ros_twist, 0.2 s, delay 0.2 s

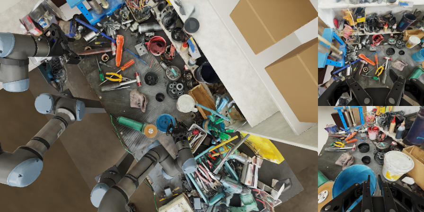R 571 -174 125, 21 73 -65, 95 -32 -6, 25. L 374 356 426, 49 -1 -87, -3 -100 -1, 88. Camera 537 -90 1261, 0 3 -100, 85 -53 -1

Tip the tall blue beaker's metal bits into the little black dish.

right_twist: {linear: {x: 0.000, y: 0.000, z: 0.000}, angular: {x: 0.00, y: 0.00, z: 0.00}}
right_gripper: {position: 0.000}
left_twist: {linear: {x: 0.000, y: 0.000, z: 0.000}, angular: {x: 0.00, y: 0.00, z: 0.00}}
left_gripper: {position: 0.088}
